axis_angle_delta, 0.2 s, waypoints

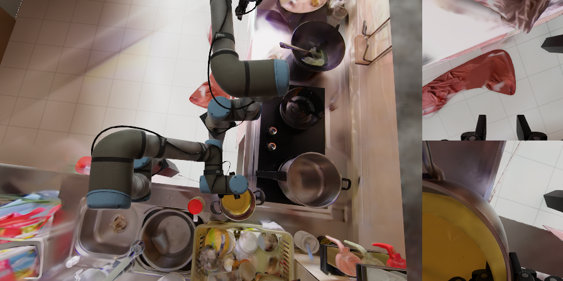R 361 92 699, 0 0 -100, -93 35 0, 18. L -321 564 942, 0 0 -100, 51 -86 0, 35. Camera 305 -10 1849, -18 11 -98, 53 85 0

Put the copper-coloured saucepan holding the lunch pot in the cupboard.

right position: 0.0 0.0 0.1; rotation: 0.91 -0.42 -0.05 0.1; gripper: 0.0
left gripper: 3.5
